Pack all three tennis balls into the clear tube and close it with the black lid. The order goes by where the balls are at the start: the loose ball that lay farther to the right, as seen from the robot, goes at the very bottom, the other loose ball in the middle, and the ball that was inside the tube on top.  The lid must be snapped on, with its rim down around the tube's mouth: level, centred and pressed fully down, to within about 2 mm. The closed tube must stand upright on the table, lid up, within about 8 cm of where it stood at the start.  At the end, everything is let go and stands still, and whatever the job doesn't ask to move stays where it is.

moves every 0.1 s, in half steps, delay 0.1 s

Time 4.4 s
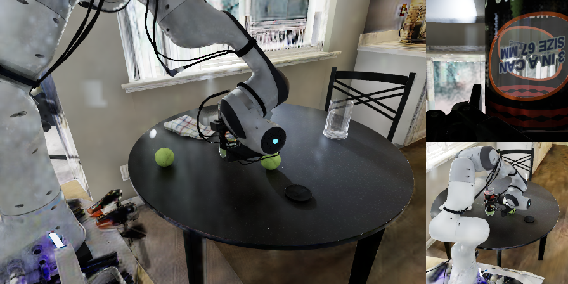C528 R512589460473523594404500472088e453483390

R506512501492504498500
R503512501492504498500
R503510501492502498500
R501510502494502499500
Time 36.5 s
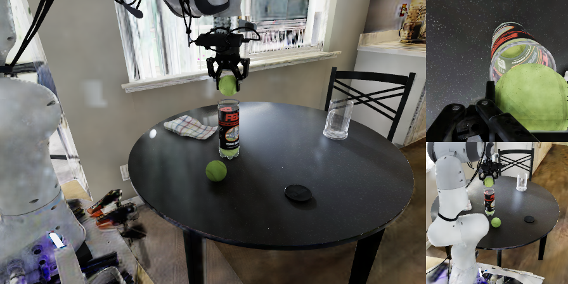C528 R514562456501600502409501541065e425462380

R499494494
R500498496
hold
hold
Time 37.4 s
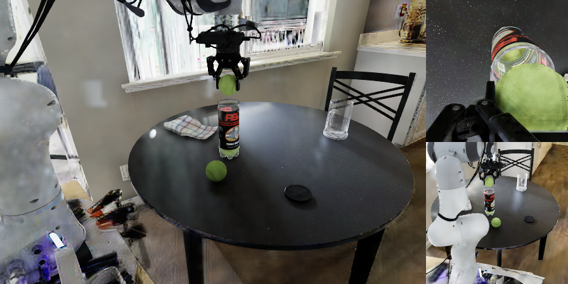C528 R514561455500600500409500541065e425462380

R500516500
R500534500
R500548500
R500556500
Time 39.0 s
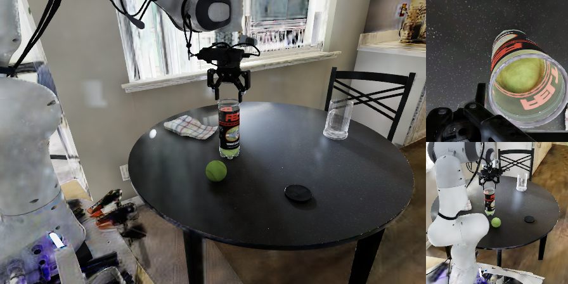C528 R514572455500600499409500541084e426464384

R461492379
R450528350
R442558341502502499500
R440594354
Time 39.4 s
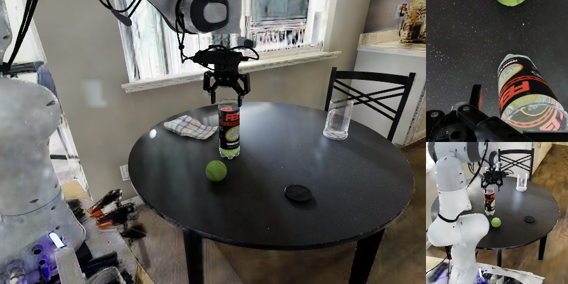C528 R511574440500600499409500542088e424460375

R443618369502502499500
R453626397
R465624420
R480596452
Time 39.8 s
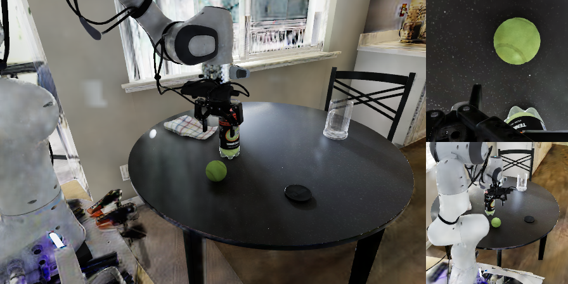C528 R504591422500600500410500544088e423458368

R493574474
R503544489
R508522498
R507508500
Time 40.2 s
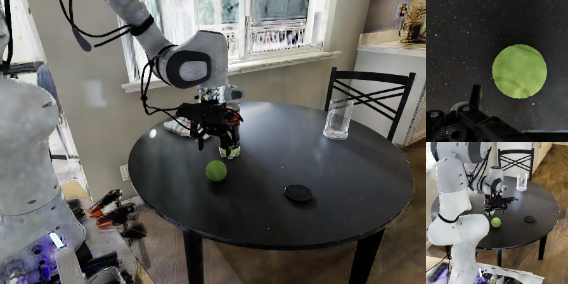C528 R501602417500600500410500544088e425459372

R506502501
R506500501
R506500501
R506500501
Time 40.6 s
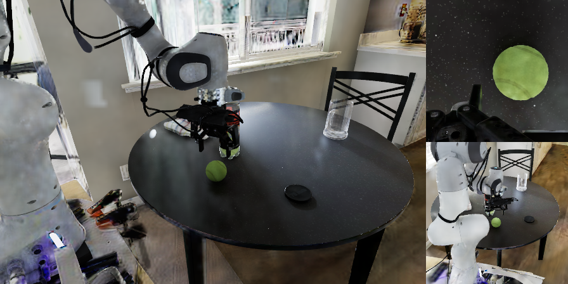C528 R501602417500600500410500543088e425460372

R506500501
R506500501
R504500502
hold
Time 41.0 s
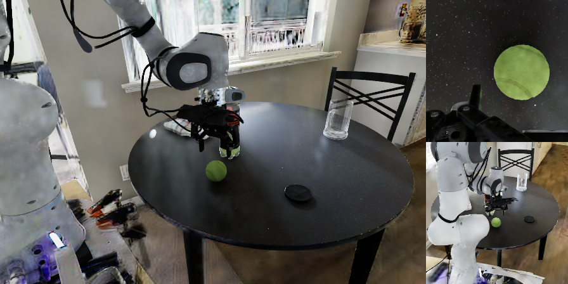C528 R502602417500600500410500543088e425460372

hold
hold
R500516500
R500532500
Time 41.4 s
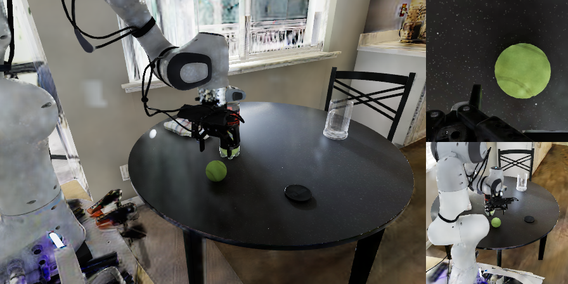C528 R502602417501600500410500543088e426460373

R500562500
R500586500
R502592499
R503588498
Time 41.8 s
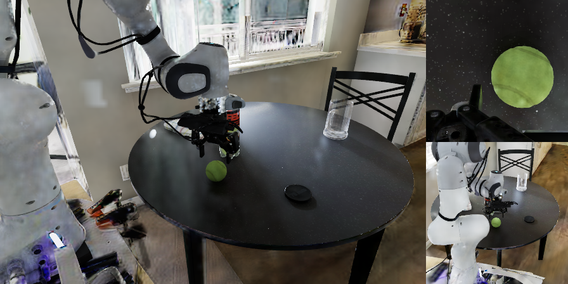C528 R501610418500600501410499544088e428463379

R506566499
R509544499
R508522502
R508506502
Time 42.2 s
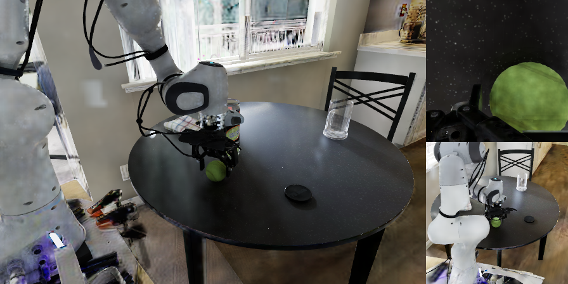C528 R501621417500600500410500543088e433468387

R506498501
R504494502
R501496502502500499460
R501498502500500500460
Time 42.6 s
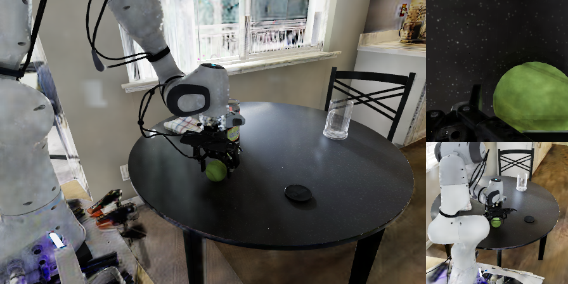C528 R502622417500600500410500543086e434469388

R498498501500500500460
R498498501500500500460
R497480499500500500460
R497460499500500500460
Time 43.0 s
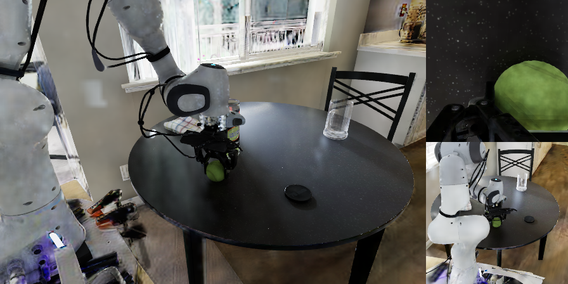C528 R502622418500600500410500543066e433468387

R499408503500500500460
R498360504
R492320514
R487296520502504503490
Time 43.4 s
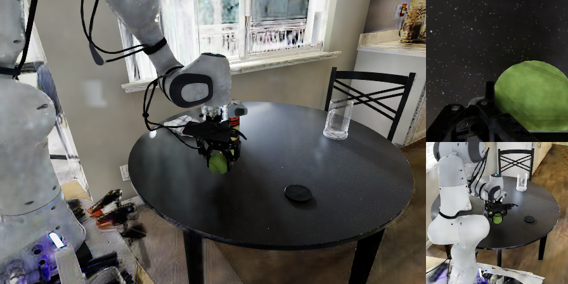C528 R505612419502600499409502542066e430465382

R485292528501504506490
R488296533500504504490
R499310548
R507324561496504500490
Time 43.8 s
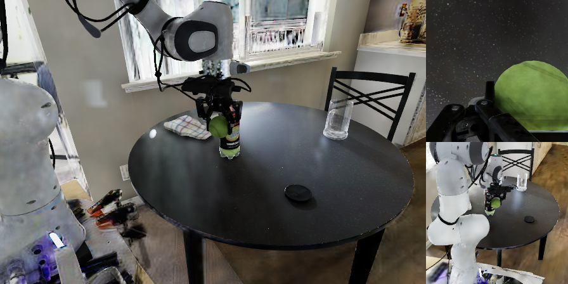C528 R506582426501600502409500541066e422457365

R520352589494504501490
R531378612491504501490
R538436622489506502490
R542488629488506503490
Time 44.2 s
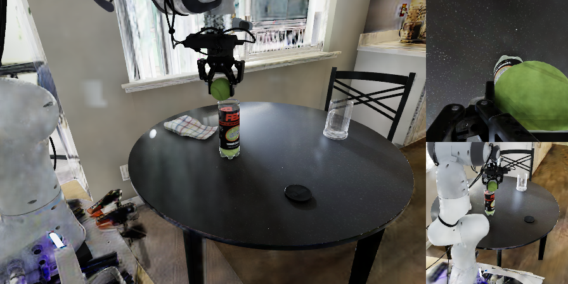C528 R508558439501600505409499541066e420457362

R537530602488506503490
R532548574487506501490
R521538539488506503490
R513518518491506501490
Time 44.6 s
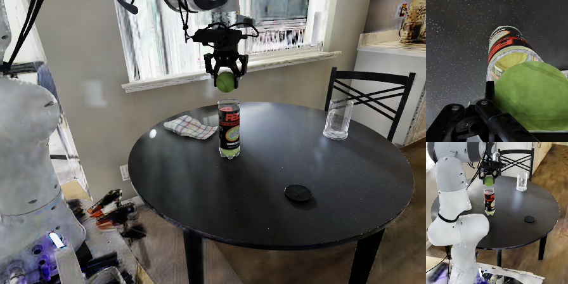C528 R513560454501600503409499541066e424460376

R507500503494506501490
R501492497495506503490
R497492495495506503490
R496494493495506503490
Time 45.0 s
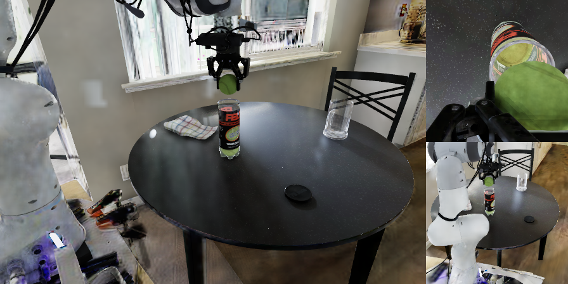C528 R514561456501600502409500541066e426462380

R499498494497506502490
R500500496
hold
hold
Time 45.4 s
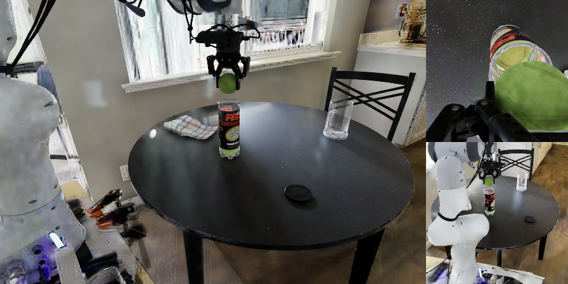C528 R514560456500600501410499543066e426462380

hold
hold
hold
R501508502
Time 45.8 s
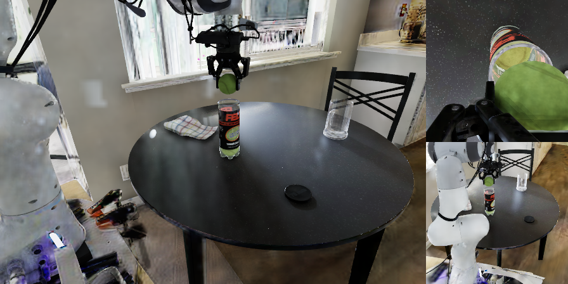C528 R514561456500600500410500544066e426462381

R501516502
R503534501
R502548503
R503554505
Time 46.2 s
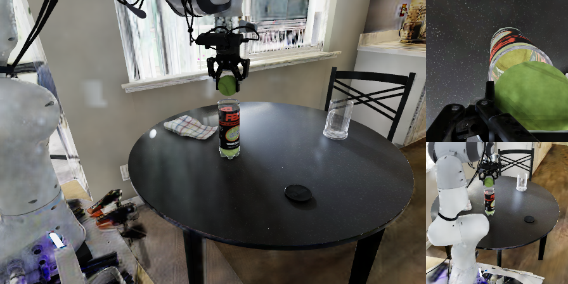C528 R514563455499600499410500544066e426463382

R503556505
R502546503
R499536503505498497490
R499520503505496497490
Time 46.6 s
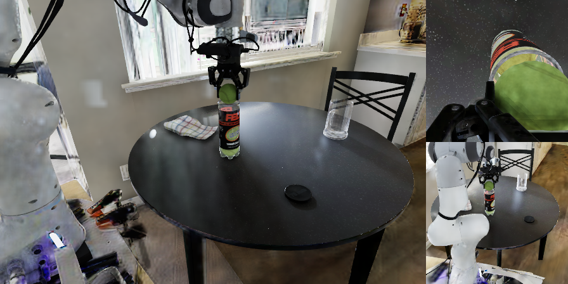C528 R514570456499600497411500545066e427465385

R498512504506496499490
R498506504506496499490
R498506504506496499490
R498504504506496499522
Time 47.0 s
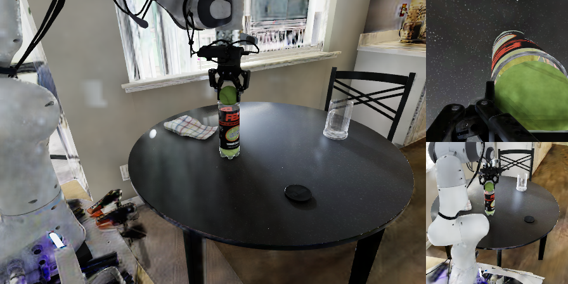C528 R514571456499600497411501545066e427465385

R498504504506496499522
R505492490506496499522
R515480474504498500515
R542464434503504501507
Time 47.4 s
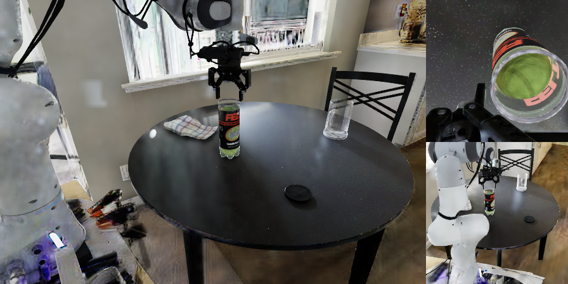C528 R516571456501600498410501544088e428465384

R567452400503510501500
R590470367501526502500
R597494349499538503500
R593532349500548504500
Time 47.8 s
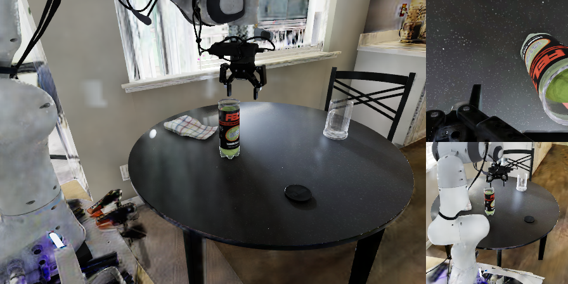C528 R527567443502600500414502551088e430464381

R587562359500556504500
R587592374499562503500
R590612386497566502500
R589630396496566500500
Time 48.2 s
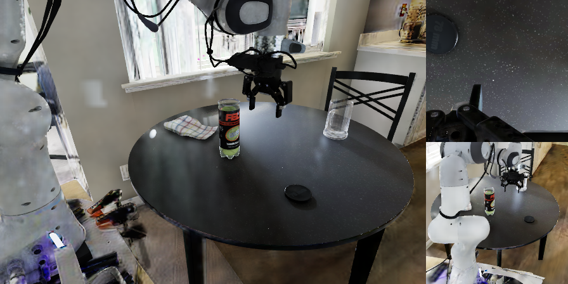C528 R542577418500600502434498575088e437467380

R589638401496566500500
R589646408494562499500
R588650413494558499500
R578646433494542499500
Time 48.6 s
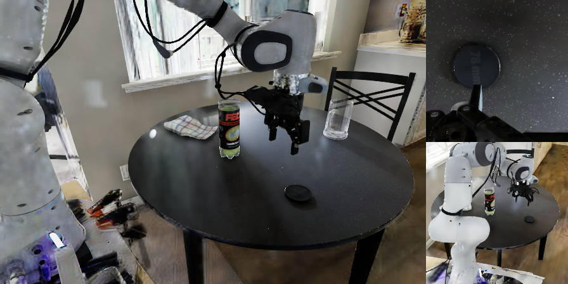C528 R553597402500600501461499592088e448476385

R569642448497530499500
R551610473497516499500
R539582490497510499500
R528544504
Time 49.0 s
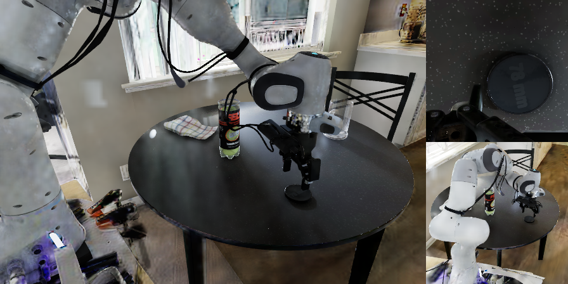C528 R559616394500600499472500596088e458486389

R521518511
R516504511
R514498508
R510500505
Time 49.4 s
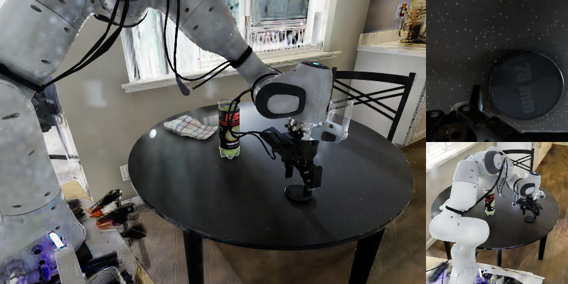C528 R560619395500600499472501596088e460489390

R509500504
R507502503
R506504501
hold
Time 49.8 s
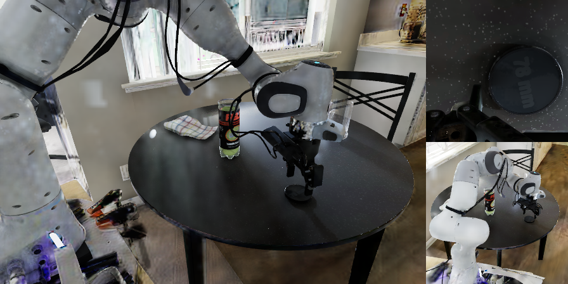C528 R561618395501600500473501596088e461490390

hold
hold
R496498500
R496496500
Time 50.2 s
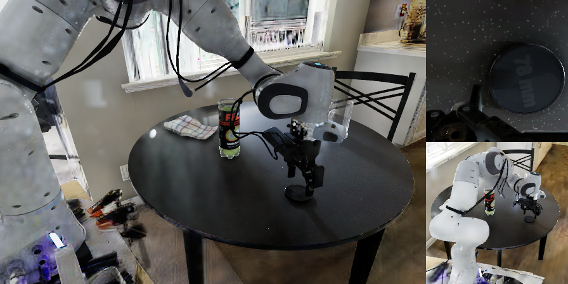C528 R562619395501600499473501596088e461490390

R496496500
R496496500
R496496500
R497498499
R496498498
R497498499
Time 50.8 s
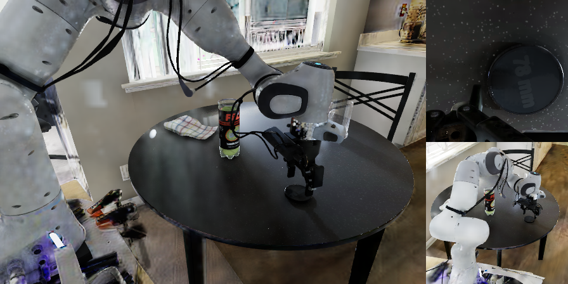C528 R562619395500600499473501596088e461491390

R499504498
R499510498
R499522498
R499536498
R501544497
R503546498
R509538499
R514530501
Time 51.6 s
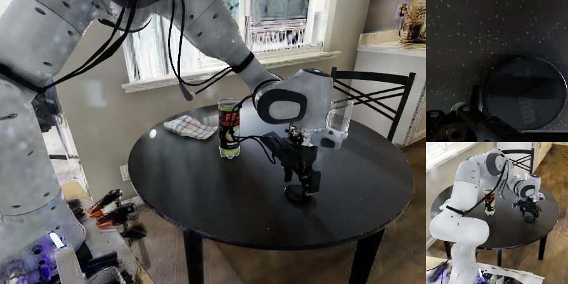C528 R560624395498600499473500596088e462492390

R517520501503500493500
R518514503503500493500
R515512502503500493500
R515510502503500493500
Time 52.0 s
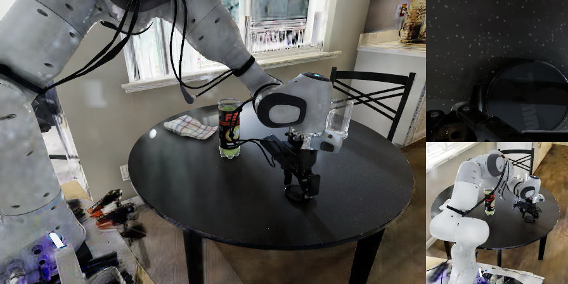C528 R560626395498600499473500596088e463494390

R514510503501498494500
R514510503
R511506503502498496460
R507500500501498497460
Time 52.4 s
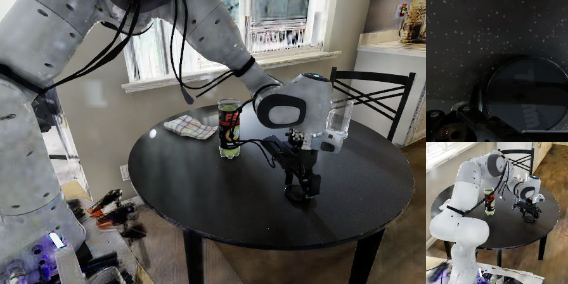C528 R561626395499600499474500596087e464494390

R506496499502498499460
R502494499502498499460
R499476498500498500460
R498460501500498500460
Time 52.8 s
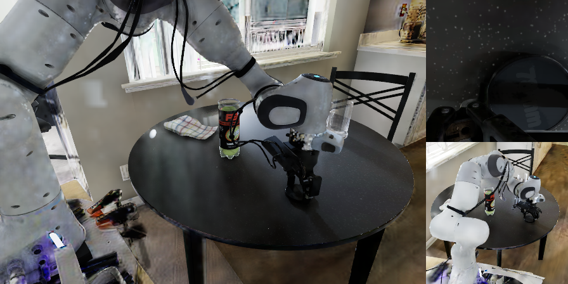C528 R562626395500600500474500597077e464494390

R489412509500496500490
R479370515
R456336532499486503490
R433320544499482506490
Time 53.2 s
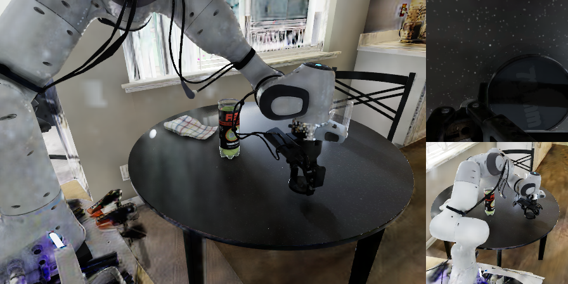C528 R564617398502600501472500596077e461490389

R409324558497476507490
R394336565497472507490
R382354572496468505490
R377368575496466505490
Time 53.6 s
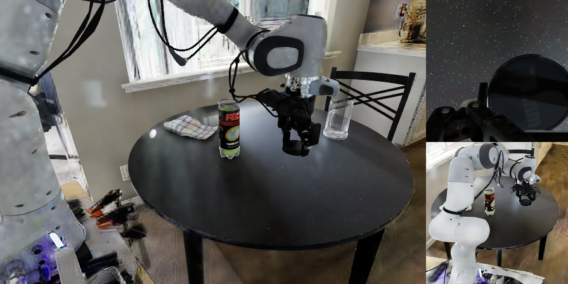C528 R558592410503600502459500591077e450477386

R373384580494466506490
R372392586494464506490
R371406591496466505490
R369416597496466505490
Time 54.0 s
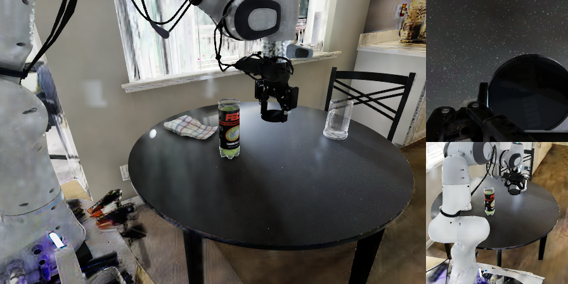C528 R544574426502600502442500582077e438468382

R369436600495468503490
R367450601495470503490
R378478592492476502490
R388500581492482502490
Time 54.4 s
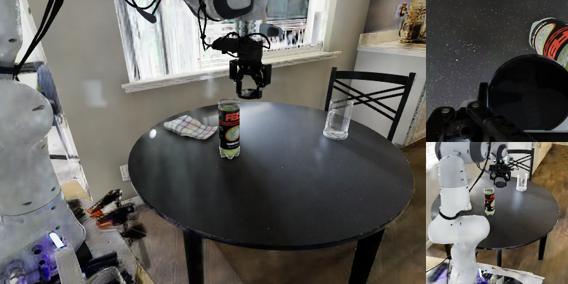C528 R528564446501600503429499570077e431464380

R415518550492490502490
R439526523492496502490
R467520497493500500490
R486514485493502500490
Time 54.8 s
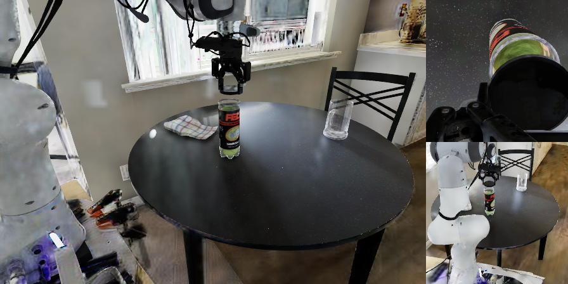C528 R515565458499600503424498565077e428464382

R493508481494502499490
R496506482493502497490
R496506482493502497490
R496506482493502497490
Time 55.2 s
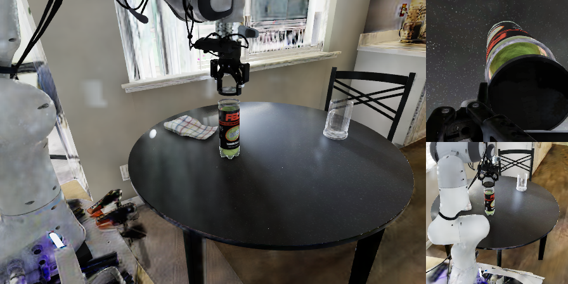C528 R515566458499600502424498565077e428464382

R493504485
R492500491
R494498494
R496494498
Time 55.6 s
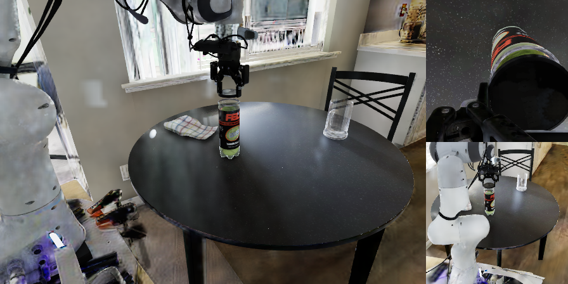C528 R514567456500600499424501565077e428464382

R498494497
R499496498
hold
hold
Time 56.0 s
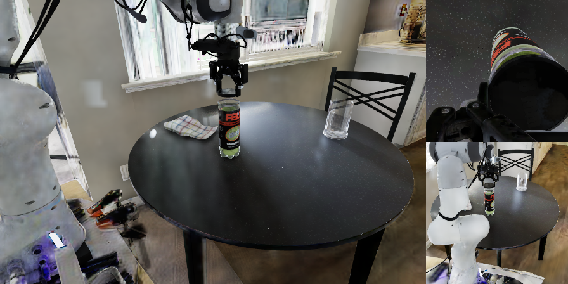C528 R514566456500600499425501566077e427463381

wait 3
R501510502
R500518500
R500526500
R501530502
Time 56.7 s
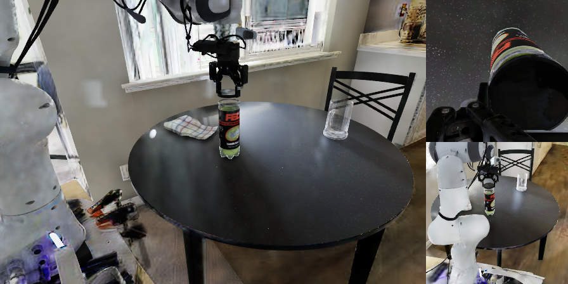C528 R514568455501600499425501566077e427463381

R502530503
R503530505
R504528507
R504526507
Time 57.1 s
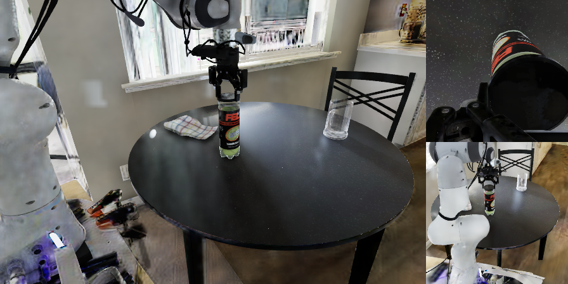C528 R513570455501600499425501566077e427463382

R504526507
R504524510
R504526510
R502526508
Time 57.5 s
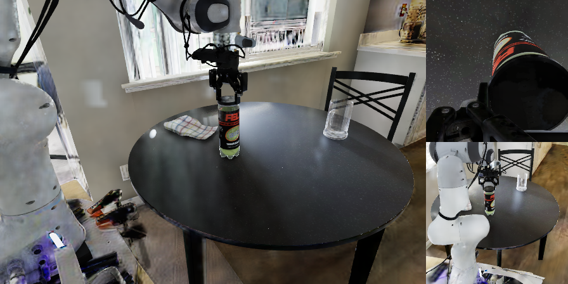C528 R514573455502600499425502566077e428464382

R501526509
R501526509
R500522507
R500522507
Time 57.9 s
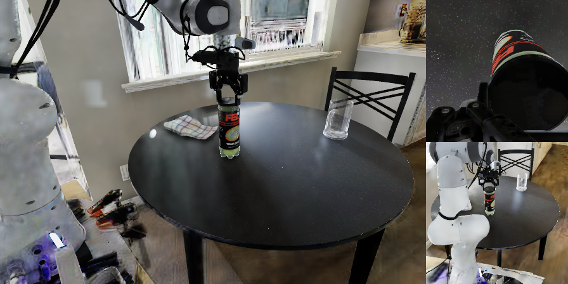C528 R514574455502600499425502566077e428464383

R500518507
R501516509
R500516507
R500516507
R501514506
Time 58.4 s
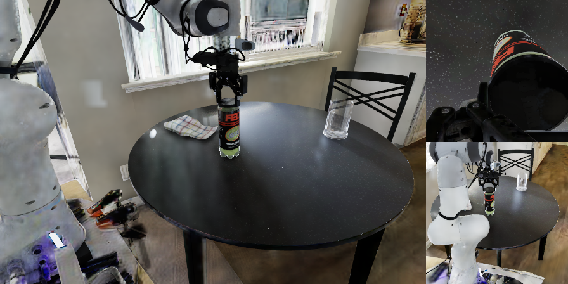C528 R514575455502600499425502566077e428464383

R502514503
R502514503
R501512502
R500512500
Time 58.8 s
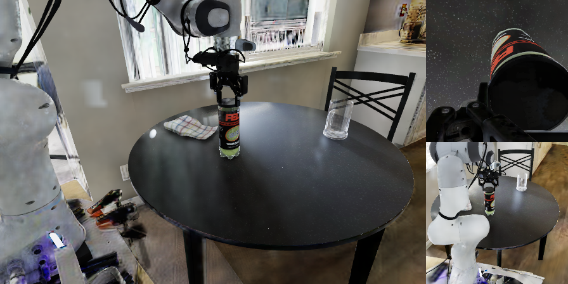C528 R514575456501600500425501566077e428464384

R499512498
R499512498
R499512498
R499512498
R499512498
R499512498
R499512498
R499506498
R499502498
R499500498499500503514
R499500498499500503511
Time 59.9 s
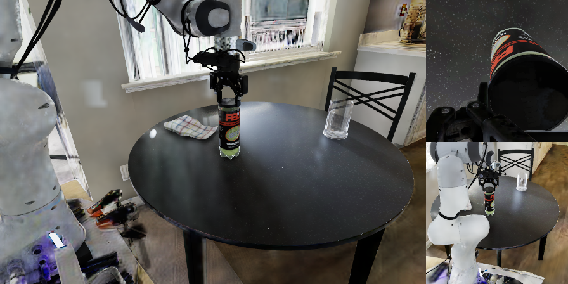C528 R514575456501600500425501566077e428465384

R499500498499500503511
R499500498498498501510
R497486499
R498466501
